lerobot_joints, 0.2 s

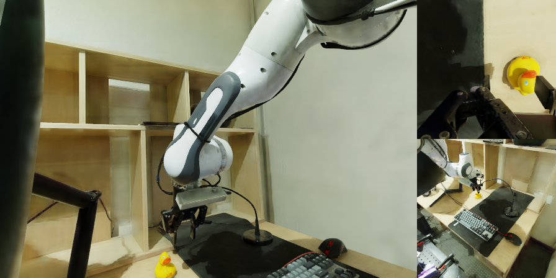R joints 11 37 -3 -100 -5 150 16, 716 108 118, 22 -2 -98, 8 100 0, 56. Camera 148 390 367, 82 -56 7, -56 -83 -5
{"j1.pos": 11.5, "j2.pos": 36.7, "j3.pos": -2.6, "j4.pos": -99.9, "j5.pos": -4.7, "j6.pos": 149.8, "j7.pos": 16.2, "grip.pos": 64}

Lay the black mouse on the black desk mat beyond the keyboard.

{"j1.pos": 11.1, "j2.pos": 31.3, "j3.pos": -4.9, "j4.pos": -108.8, "j5.pos": -3.7, "j6.pos": 152.9, "j7.pos": 20.2, "grip.pos": 64}
